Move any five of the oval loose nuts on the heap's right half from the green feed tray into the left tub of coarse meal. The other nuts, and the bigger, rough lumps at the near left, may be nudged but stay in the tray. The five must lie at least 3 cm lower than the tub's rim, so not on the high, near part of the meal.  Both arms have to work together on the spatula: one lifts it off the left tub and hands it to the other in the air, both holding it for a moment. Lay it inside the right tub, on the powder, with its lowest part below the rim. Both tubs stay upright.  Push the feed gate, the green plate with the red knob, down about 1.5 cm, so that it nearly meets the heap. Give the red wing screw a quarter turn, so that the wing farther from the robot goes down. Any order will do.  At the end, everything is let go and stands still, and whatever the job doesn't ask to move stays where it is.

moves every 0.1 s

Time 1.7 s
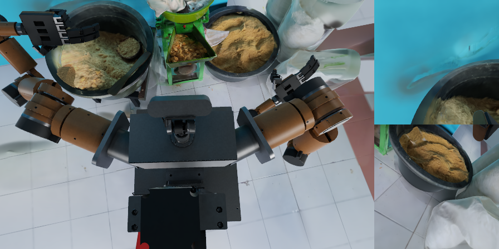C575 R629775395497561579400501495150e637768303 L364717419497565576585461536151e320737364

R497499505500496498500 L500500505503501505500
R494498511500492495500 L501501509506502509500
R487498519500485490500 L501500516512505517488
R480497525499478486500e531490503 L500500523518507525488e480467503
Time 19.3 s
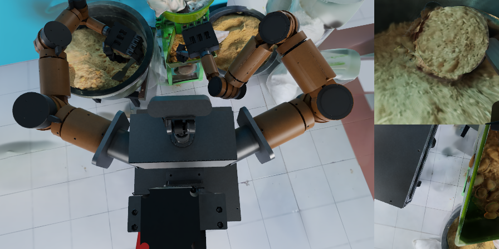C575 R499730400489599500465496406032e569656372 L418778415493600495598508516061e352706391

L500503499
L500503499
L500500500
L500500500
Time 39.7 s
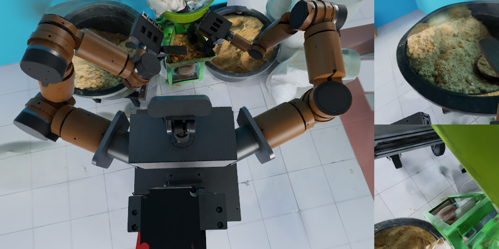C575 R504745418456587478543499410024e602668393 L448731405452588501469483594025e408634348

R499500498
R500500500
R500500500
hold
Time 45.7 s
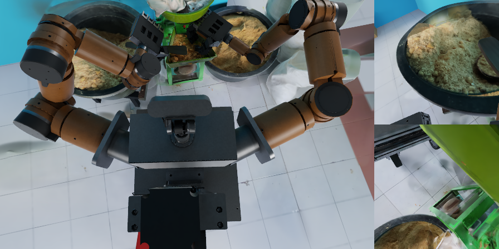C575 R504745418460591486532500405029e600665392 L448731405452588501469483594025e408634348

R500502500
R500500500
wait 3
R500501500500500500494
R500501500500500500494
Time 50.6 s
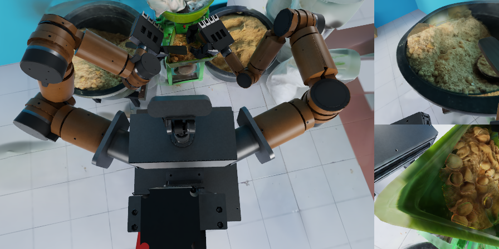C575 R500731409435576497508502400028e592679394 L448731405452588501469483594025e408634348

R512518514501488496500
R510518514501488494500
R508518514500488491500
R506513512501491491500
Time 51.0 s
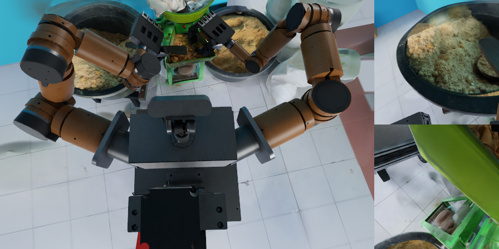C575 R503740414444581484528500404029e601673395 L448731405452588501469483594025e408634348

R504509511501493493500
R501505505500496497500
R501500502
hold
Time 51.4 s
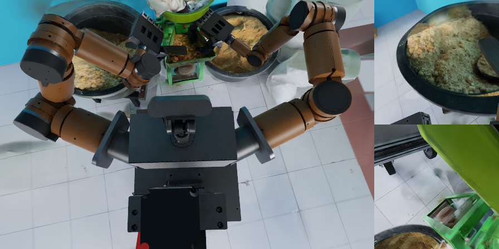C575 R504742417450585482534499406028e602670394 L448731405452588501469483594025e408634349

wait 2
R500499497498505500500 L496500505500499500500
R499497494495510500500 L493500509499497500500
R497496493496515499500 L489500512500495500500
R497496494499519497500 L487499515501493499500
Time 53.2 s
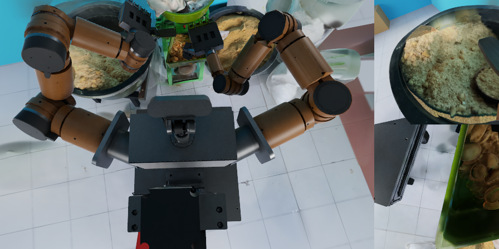C575 R504740410485599502464497407028e574668382 L435730421454588493454483587025e401636357

hold
R500501500
R500502501500501500500
R500502501499501499500
R500502501
R500502501
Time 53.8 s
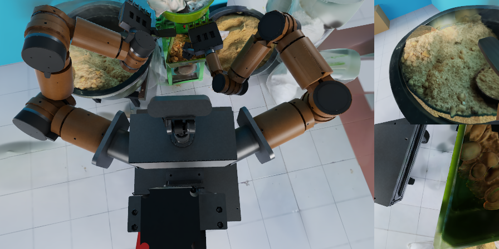C575 R504741411486599502463496407028e574669382 L435730421454588493454483587025e401636357

R501502501499501499500
R501502501
R499502501
hold
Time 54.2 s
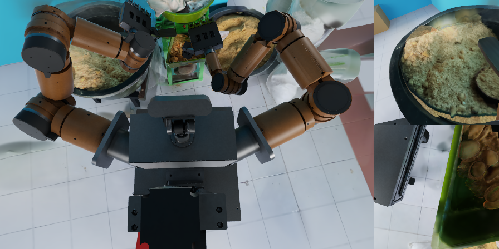C575 R504742411487599501462496408028e574669382 L435730421454588493454483587025e401636357

R500501500499501499500
R501502500499501498500
R500502500499500499500
R500503499499501499500
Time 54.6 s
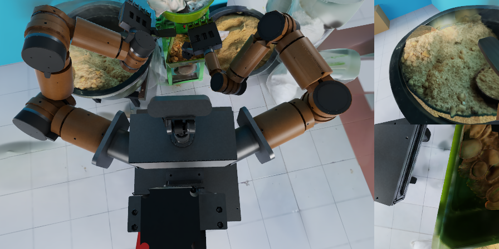C575 R504743411489599500462495408028e573669382 L435730421454588493454483587025e401636357

R500503500499501498500
R499502500
R500501500
R500502499
R500503500
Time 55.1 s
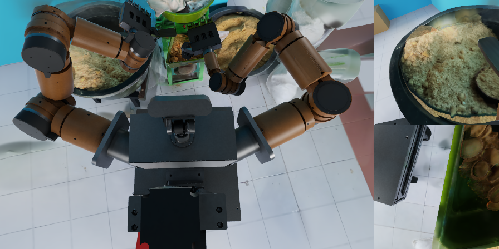C575 R505743411490600499461495408028e573669382 L435730421454588493454483587025e401636357

R500502500
R499501500
R498501501
R498501501
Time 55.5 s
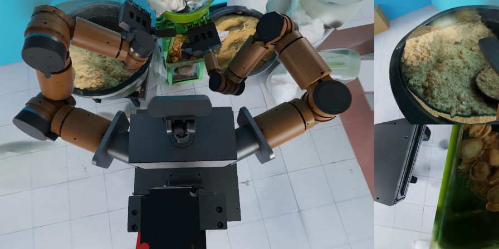C575 R504744412490600499461495408028e573670382 L435730421454588493454483587025e401636357

hold
R500500500
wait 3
R499500500
R499499500
R499500501500500500494
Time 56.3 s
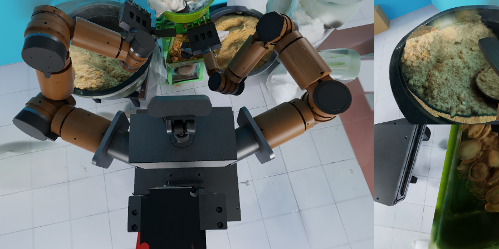C575 R504744412490600499461495408028e572670382 L435730421454588493454483587025e401636357

R498501501500500500494
hold
R499502500
R500502500
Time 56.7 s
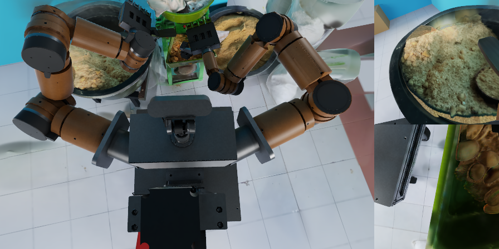C575 R503744412490600499460495408022e572670382 L435730421454588493454483587025e401636357

R500502500
hold
R500502499
R500500500
R500500500
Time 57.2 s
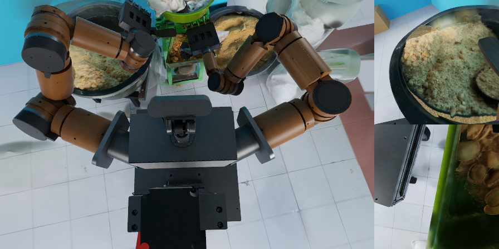C575 R503744412490600499461495408022e572670382 L435730421454588493454483587025e401636357

R500500499
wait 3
R501501501500500500493 L503499496
R501501501500500500493 L505499493500499501500
L508500490501501501500
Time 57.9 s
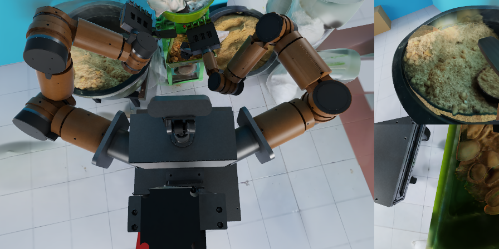C575 R503744412490600499461495408014e572670382 L436730419453588492453482586025e402636357

R500501501 L510501487500503500500
R500499501 L510500487500503500500
R501498501501500501500 L510500488500503500500
R501496501 L508501490500503500500
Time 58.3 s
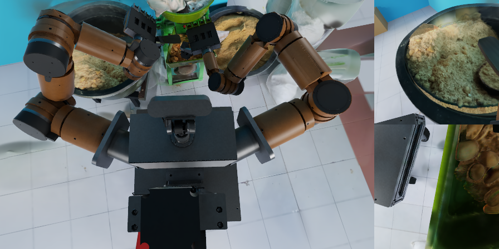C575 R503744412489599500461496408015e572670382 L441731413453588495458482589025e405636354

R500495500502500501500 L507500492500503500500
R500497500 L503500496
hold
hold
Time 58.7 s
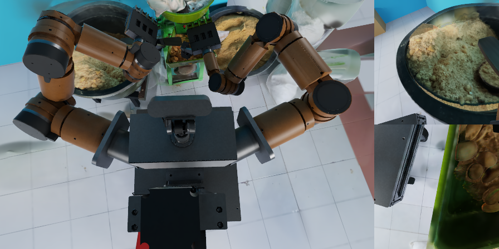C575 R503743412489599501461497408015e572670382 L442731412452588496459482590025e406636353

hold
R499498499502501504500 L501500499
R497495498504502508500
R493489495506499505500
R489482493507495502500
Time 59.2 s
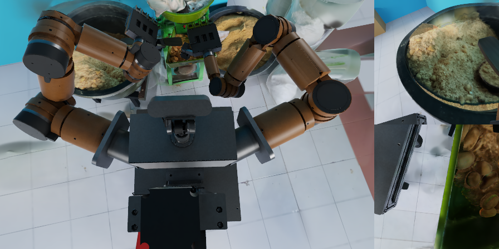C575 R501739411480598508462500408015e570671380 L442731412452588496460482590025e406636353

R486481493510491498500
R486482492513489493500
R485481491512489494500
R485480492511490497500
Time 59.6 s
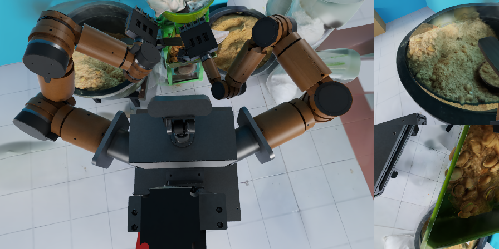C575 R495730407484596523477519404015e567667376 L442731412452588496460482590025e406636353

R487485494508493499500e498499498
R488490494506494500500e499504501
R493496497503497500500 L503501496500502500500
L507501492500504500500
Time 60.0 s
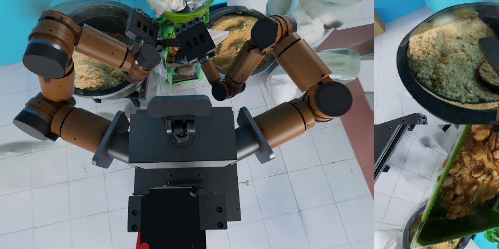C575 R491727405483594529484526405015e567667375 L443731411452588496460482590025e406636353

L510500489499505500500
L511501487499506500500
R500502500e502507506 L510501489500506500500
R500503501e503509507 L508500491500505500500
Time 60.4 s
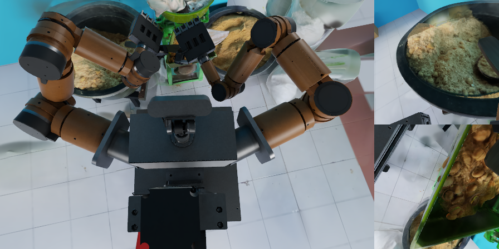C575 R491727405483594529484527405015e567668376 L447731406452588500468483593025e406635351

R501503501500500501513 L504500496e503497491
R500500499500500500513 Le503497492
hold
R500499499
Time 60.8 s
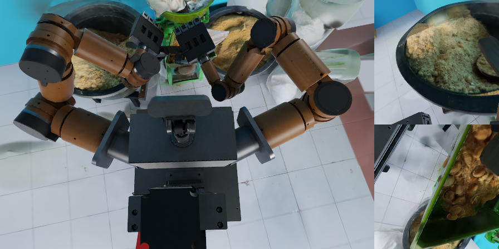C575 R491727405483594529484526405028e567669377 L449731405452588501471483594025e407634349

hold
hold
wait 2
R500499500 L496500503500497500500
R500498500 L492499507501495500500
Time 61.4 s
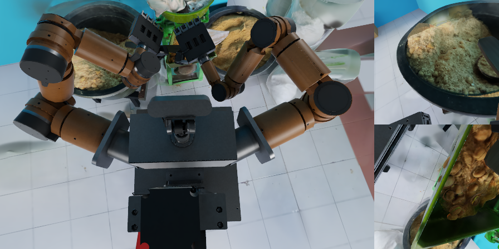C575 R491727405483594529484526405028e567669377 L447731406452588500468483593025e407634349

L490499511501495500500
L489500513500494500500
L490500511500495500500
Re502505505 L492499509500496500500
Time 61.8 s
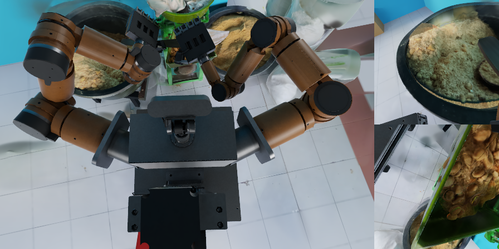C575 R491727405483594529484526405028e567669377 L443731410452588497461482590025e407635350

R506505501497502502500e505510509 L496499505
R513511503493505504500
R517514506489508503500
R519516508486509502500
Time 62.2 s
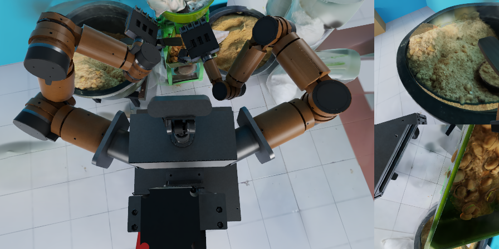C575 R497732407481597518474513404027e570672381 L442731411453588496459482590025e406635351

R517517509487509500500
R515518510488509498500
R511517507492506497500 Le498502505
R507515506495503496500 Le498502505
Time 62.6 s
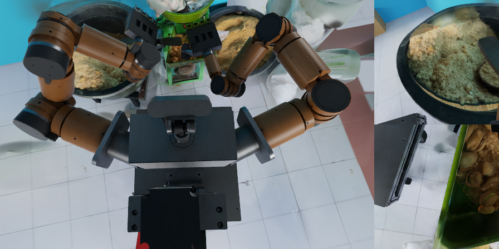C575 R502740410486599504464499407027e574674385 L442731412452588496459482590025e406635352

R503508503497501498500
hold
hold
hold
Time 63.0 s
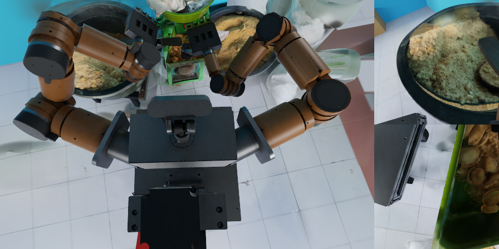C575 R503741411487599503464498407027e574675385 L442731411453588496459482590025e406635352

hold
hold
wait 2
R501501501500500499500
R501502501499501498500
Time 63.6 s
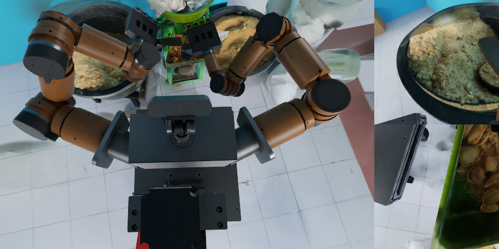C575 R503741411489599503463498407027e574675385 L442731411453588496459482590025e406635352

R501502501
R500502500500500499500
R500502500500500498500
R500502501499501498500
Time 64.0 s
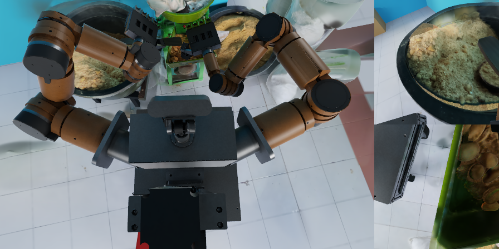C575 R503742411491600502462499407027e574675385 L442731411453588496459482590025e406635352

hold
R500501500
R500502500
R500503500
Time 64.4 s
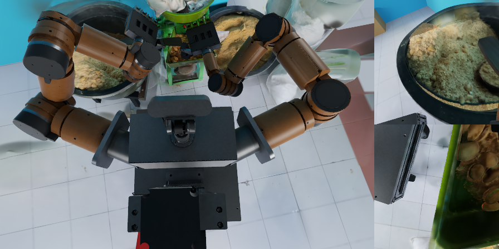C575 R503743412492600502462498408027e574675385 L442731411453588496459482590025e406635352

R500502499
hold
R500502500
R500502500
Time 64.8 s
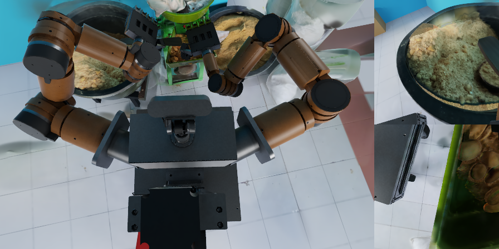C575 R503743411492600502462498408027e573676385 L442731411453588496459482590025e406635352

R500501500
R499501500
R499502500
R500502500
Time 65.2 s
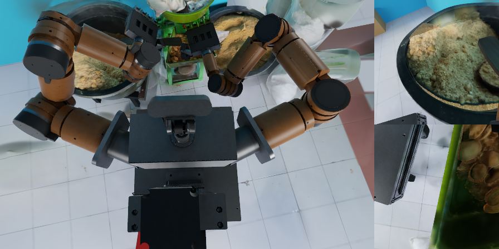C575 R503744411491600502462498408027e573676385 L442731411453588496459482590025e406635352

R500500500
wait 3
R500501501500500500494
R501502501500500500494
R501501501
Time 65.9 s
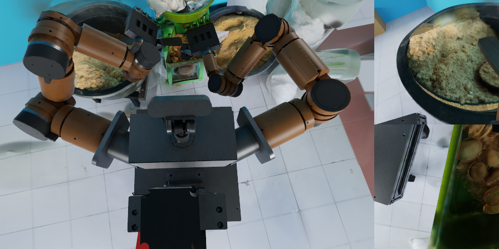C575 R503744412491600502462498408021e573676385 L442731411453588496459482590025e406635352

R500501502
R500501502
R501501502
R501502502
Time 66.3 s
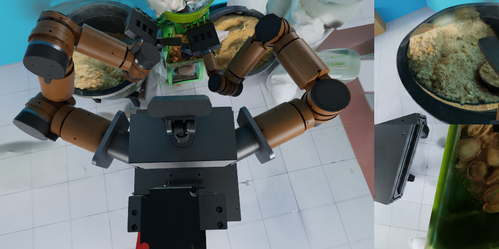C575 R503744412491600502462498408021e574676385 L442731411453588496459482590025e406635352

R501501502
hold
R501501502
R501501502
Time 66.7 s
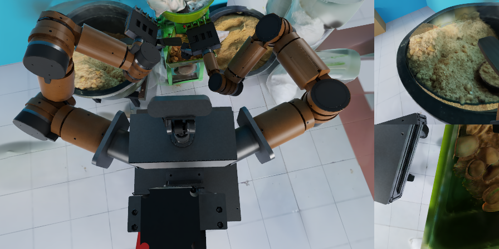C575 R504745413491600502462498407021e574676386 L442731411453588496459482590025e406635352

hold
R501500501
R501500502
hold
hold
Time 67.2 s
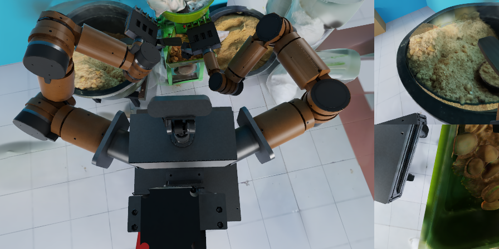C575 R504745413491600502462498407021e575676386 L442731411453588496459482590025e406635352

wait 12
R500500500500500500506
R500499500500500500506
R499499501499500500500
R498500501498500501500
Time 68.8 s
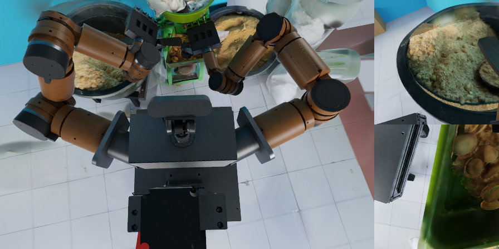C575 R504744413491600501462497407027e575676386 L442731411453588496459482590025e406635352

R498500501
R498501501498500501500
R499502501498500501494
R500502501500500500494
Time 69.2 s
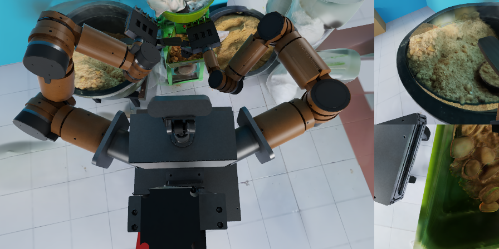C575 R503745414490599498462495408021e576676387 L442731411453588496459482590025e406635352

R500502501500500500490
R500502501500500500491
hold
R500502500
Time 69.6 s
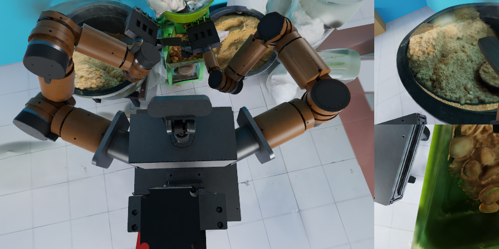C575 R503745414490599499462495408011e576676387 L442731411453588496459482590025e406635352

hold
hold
R501500500
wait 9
R500499500
hold
R500498500501500501500
R500496500
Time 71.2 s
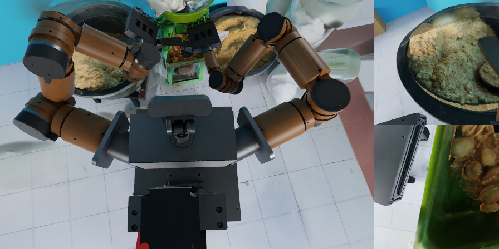C575 R503744414489599499462495407011e576676387 L442731411453588496459482590025e406635352

R500495500502500501500
R500494501
R500497500
hold
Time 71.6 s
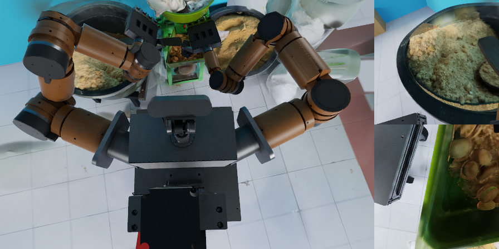C575 R503743414488599501462496407011e575676386 L442731411453588496459482590025e406635352

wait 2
R498497498504500504500 L500501500
R497493496508501507500 L500501500500501500500
R494488492509498504500
R490482489509494502500
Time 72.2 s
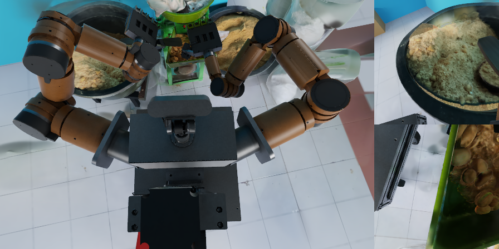C575 R502739412481598510463503407011e573678385 L442731411452588496460482590025e406635352

R488481489510492501500
R486482490510492499500
R484483490509492497500
R483483490509491496500
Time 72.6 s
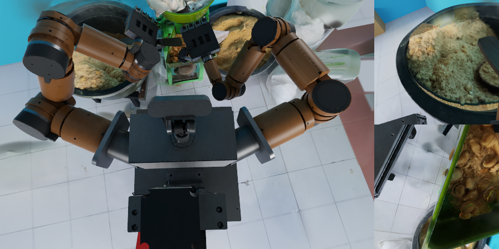C575 R496731407480595522475517405011e570674381 L442731411452588496460482590025e406635352

R486487493508493496500 L503500496500502500500
R488491495506494496500 L507501493500503500500
R493495497503497498500 L510501490500505500500
R499498500 L512501487500506500500
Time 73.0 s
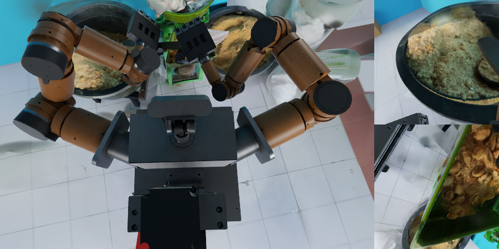C575 R491727405482594529484527405011e568670378 L446731408452588499465482592025e407635351

R500502500 L510500488500505500500
R500503501 L508500491500504500500
R500502500500500500518 L504500496
R499501499500500500518
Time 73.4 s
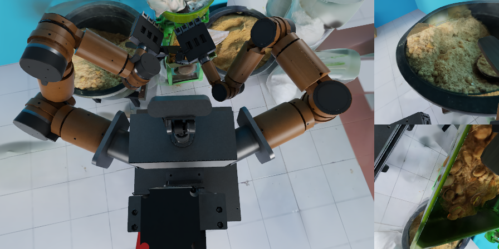C575 R491727405482594529484527405027e568671378 L448731405452588501470482594025e407634350

R499500499
R500499499e502505504
Re503505504
Le500497495
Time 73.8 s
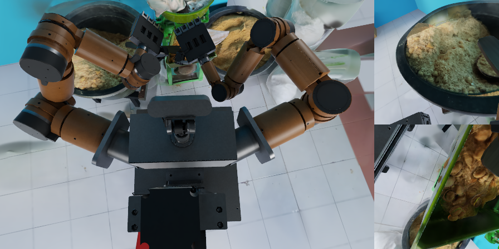C575 R491727405482594529484527405028e568672379 L448731405452588501470482594025e407634349

Le500497495
hold
hold
hold
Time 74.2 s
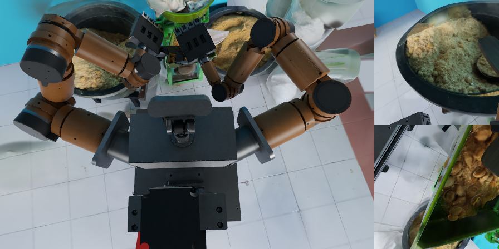C575 R491727405482594529484527405028e568672379 L448731405452588501470482594025e408634349

hold
hold
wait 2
R501498499
R502496497
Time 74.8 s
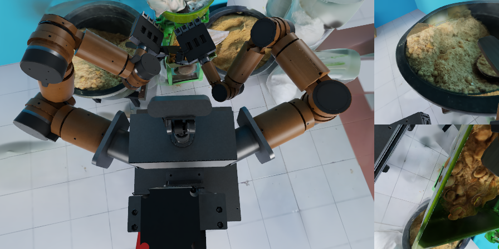C575 R491727404482594529484527405028e569672380 L448731405452588501470482594025e408634348

R504497500500497505500
R507500503501495510500
R514501505501493514500 L498500502
R517501505500490517500 L496500503499499500500
